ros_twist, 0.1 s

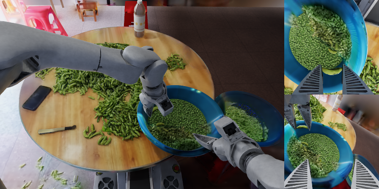R 363 -259 231, 76 2 -65, 34 -86 37, 119. L 489 -71 162, 20 -14 -97, -47 85 -22, 56. Camera 37 20 825, 63 -4 -77, -3 -100 3

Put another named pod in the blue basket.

right_twist: {linear: {x: 0.000, y: 0.000, z: 0.000}, angular: {x: 0.00, y: 0.00, z: 0.00}}
right_gripper: {position: 0.119}
left_twist: {linear: {x: 0.062, y: -0.066, z: -0.108}, angular: {x: -0.02, y: -0.11, z: -0.08}}
left_gripper: {position: 0.055}
